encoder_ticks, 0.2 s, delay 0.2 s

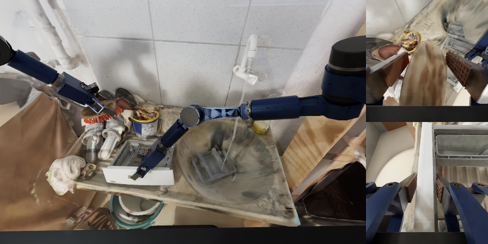R joints -7 88 -61 122 39 -27, 320 176 44, -16 63 -76, 96 -9 -28, 30. L joints -9 8 -114 -116 51 16, 503 274 220, 29 -49 -82, -86 -50 -1, 66. Torso joints 131. Base. Camera 21 -2 619, 71 -1 -71, -1 -100 0
1973,3053,1357,3442,2490,1742,30,1941,2139,750,731,2631,2233,66,131,0,0,2048

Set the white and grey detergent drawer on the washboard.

1973,3053,1357,3442,2490,1742,50,1940,2139,750,730,2632,2233,55,131,0,0,2048
